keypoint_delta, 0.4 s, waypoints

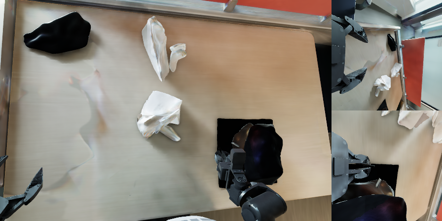R 478 900 -37, 20 85 49, 98 -21 -2, 9. L -238 690 -44, 31 57 76, 93 -4 -36, 92. Camera 919, 23 96 16, 97 -24 0

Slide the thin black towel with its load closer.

R465500510512497502495501500
